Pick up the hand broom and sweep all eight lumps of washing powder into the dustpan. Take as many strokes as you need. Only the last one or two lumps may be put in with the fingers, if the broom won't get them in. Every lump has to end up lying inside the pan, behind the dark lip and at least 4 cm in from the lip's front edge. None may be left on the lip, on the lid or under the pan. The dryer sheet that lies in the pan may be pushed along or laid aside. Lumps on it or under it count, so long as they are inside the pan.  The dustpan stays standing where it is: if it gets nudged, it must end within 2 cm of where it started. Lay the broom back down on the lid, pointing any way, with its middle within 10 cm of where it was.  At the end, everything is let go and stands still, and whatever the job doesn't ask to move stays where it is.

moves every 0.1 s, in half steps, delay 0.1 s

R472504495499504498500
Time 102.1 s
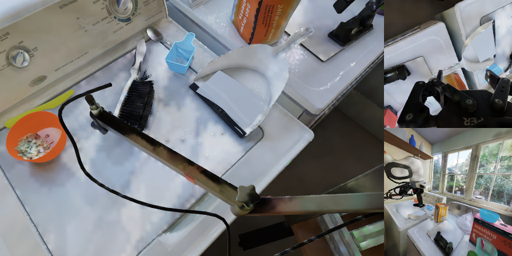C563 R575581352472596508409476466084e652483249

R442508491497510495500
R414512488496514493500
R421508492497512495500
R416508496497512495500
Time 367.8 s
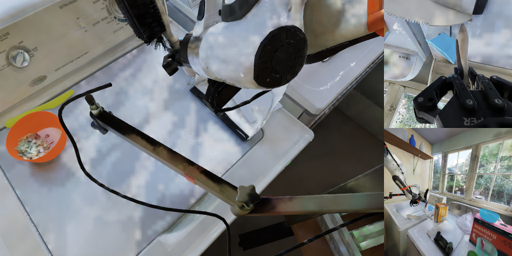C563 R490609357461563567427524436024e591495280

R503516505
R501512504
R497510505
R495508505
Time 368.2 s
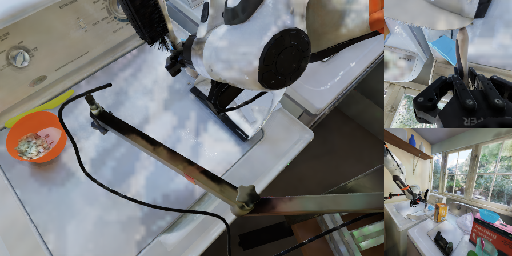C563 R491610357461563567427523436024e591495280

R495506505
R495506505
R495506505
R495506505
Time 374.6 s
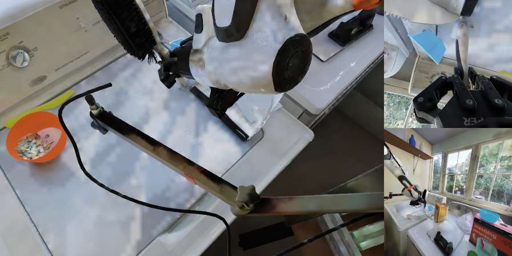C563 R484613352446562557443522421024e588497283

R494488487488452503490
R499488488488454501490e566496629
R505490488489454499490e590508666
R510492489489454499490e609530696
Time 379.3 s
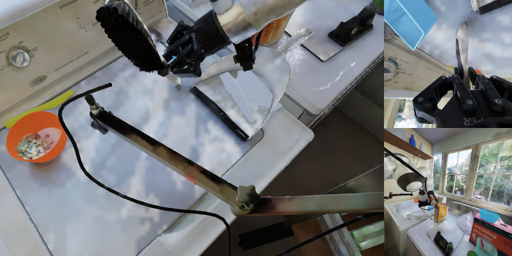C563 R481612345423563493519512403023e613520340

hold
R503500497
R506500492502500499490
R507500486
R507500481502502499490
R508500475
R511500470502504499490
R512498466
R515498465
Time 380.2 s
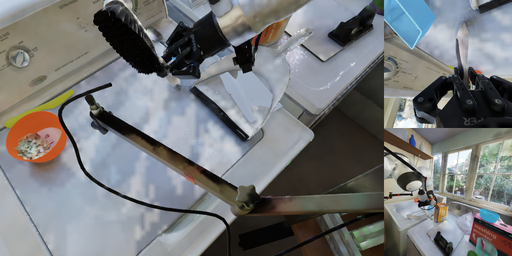C563 R481612344422563495518514403024e613519340

R517498464498504499490
R519498464498506499490e530484502
R520496466497506497490e534486503
R522496465495506497490
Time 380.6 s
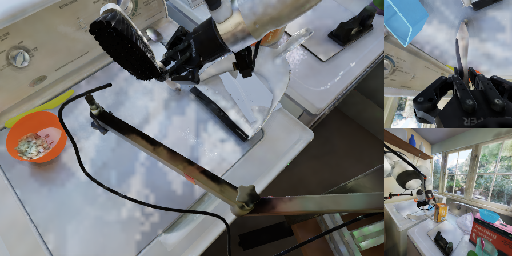C563 R480612340422563496517515403024e613518339

R521496480497506497490
R522496488498504499490
R518496489
R516496491496504499490
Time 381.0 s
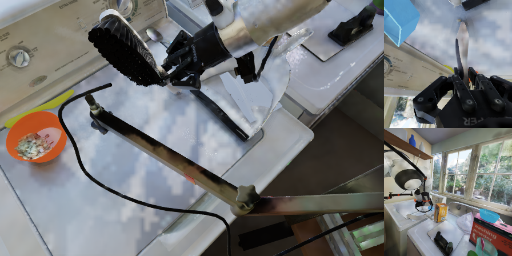C563 R481612338422563497517515403024e616517340

R514496492495504497490
R512496493495504497490e512490497
R512496493495504497490
R511496493496504499490
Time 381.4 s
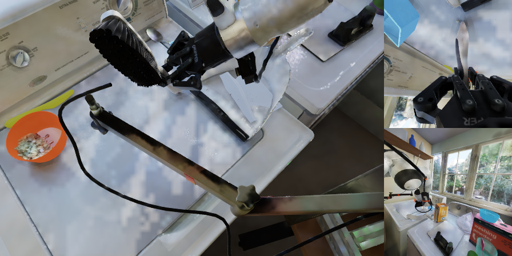C563 R482612338422563497517515403024e616517340

R511496493496504499490
R509496495
R507496496
R503496497
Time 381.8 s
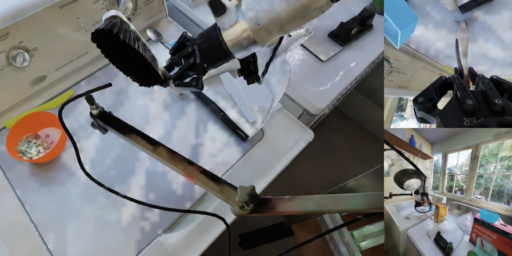C563 R483612337423563497516514402024e617517340

R501496498
R499496498
R499496498
R498496499
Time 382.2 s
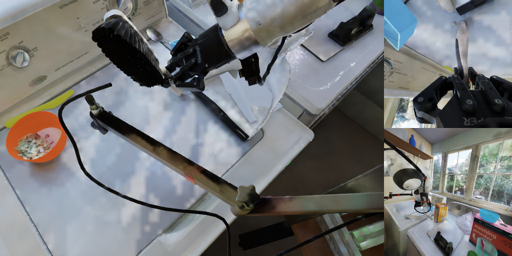C563 R483612337423563497515513402024e618517340

R498494499
R498494501
R496496501
R496496501
R497494503
R499470502500512500490
R499446502500522500490
R505444505502532499490
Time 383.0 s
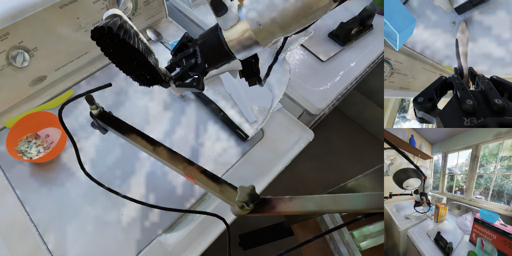C563 R483611337423563498513512402024e619516340

R512450507504538499490
R522464511506540498490
R526472512504542499490
R526476514504542499490
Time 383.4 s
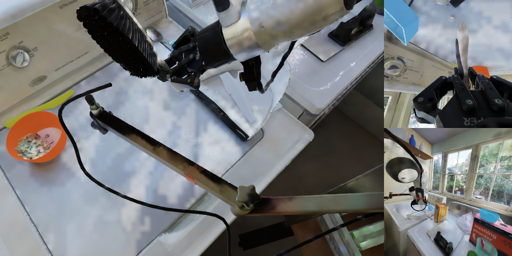C563 R484606337424564512496514401024e622509335

R525474516502542501490e517448454
R521474517502542501490e512450451
R519472516503542503490
R517472516503542503490
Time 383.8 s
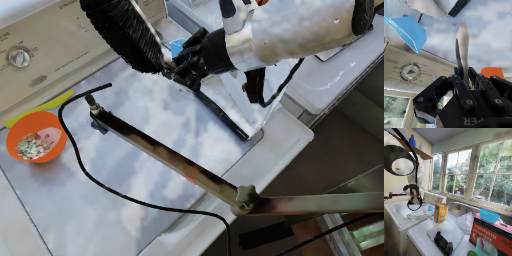C563 R488606339429565528476516404024e624503330

R512470515503540505490
R512470515505540505490
R511470518505540505490
R509472516505542505490
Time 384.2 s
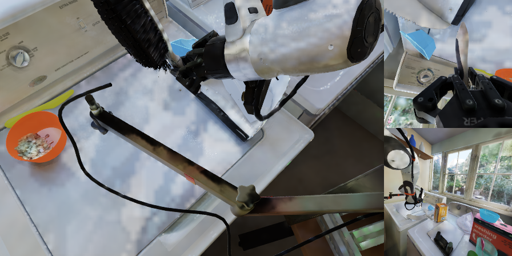C563 R492606341438566543457518411024e623498325

R504474515505540505490
R499474511506538507490
R494474510505534509490
R489474507505528509490
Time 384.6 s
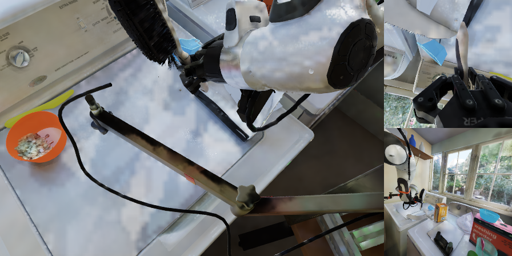C563 R496607343450566556441521422024e621495320

R489476507503526510490
R488478507503528510490
R488480507503526510490
R480478503503516510490
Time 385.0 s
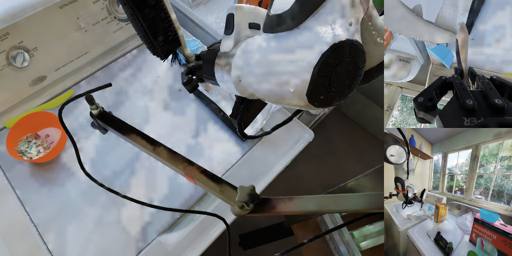C563 R499607345459565564430523432024e619494318

R475476500501508510490
R471476501501504510490
R472476503501504510490
R471474501501502510490
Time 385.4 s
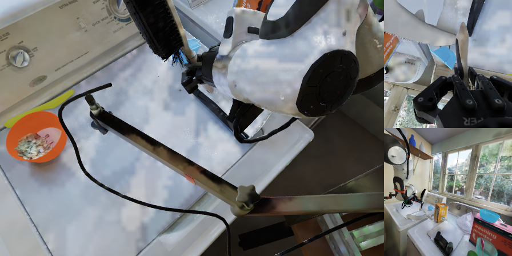C563 R500608345462565566427523435023e618494318

R469474500501502510490
R471476500500500508490
R477482500502500506490
R487490499
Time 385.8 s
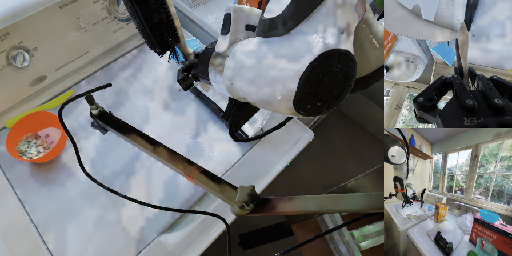C563 R497605345461563567426521436023e617494317

R496498499
R500504500
R502506501
R502504499
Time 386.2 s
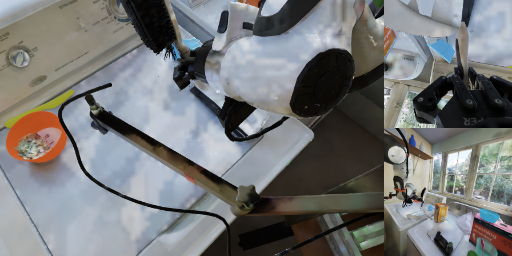C563 R496604345460562567425521437023e616494316

R499504498
R499502496
R499502496
R499502496
R499502496
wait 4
R505506503502506501490
R509510504505512503490
R510512506505514505490
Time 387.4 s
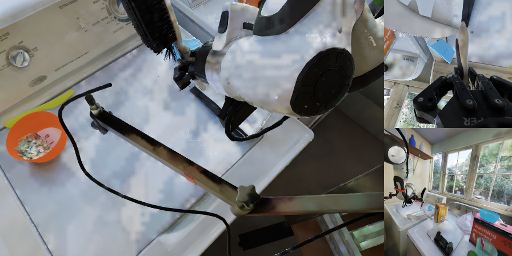C563 R496604345460562567425520437023e616494316

R514514507507518504490
R515516510508520506490
R515516510508518506490
R510514508507514504490
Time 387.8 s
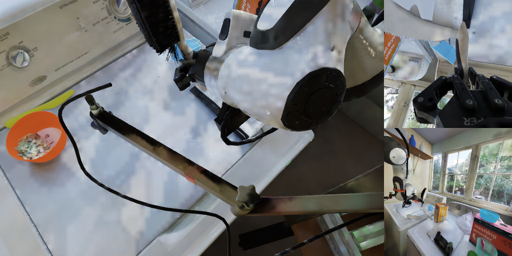C563 R498605346464560572420520443023e614494316

R508510506505508503490
R503508505504506501490
R504506507
R504506507
